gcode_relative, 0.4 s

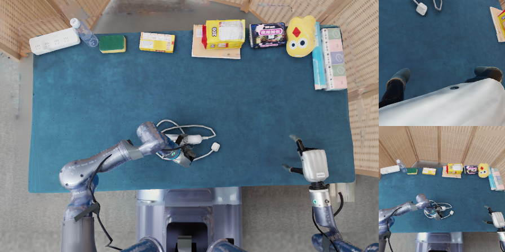R 301 -377 145, 39 52 -76, 92 -15 37, 102, tips 13 60 148, 11 155 151, -5 80 82, -21 78 76, -36 78 70. L 345 7 79, 72 -22 -66, -70 -13 -71, 29, tips -10 92 125, 5 120 151, 12 75 84, 26 81 77, 40 83 66. Camera 316 -17 1021, 9 1 -100, 1 -100 -1

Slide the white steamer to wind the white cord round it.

T2 G91 G1 X-10.5 Y-2.1 Z0.2 A0.0 B-0.2 C-5.7 S0.0
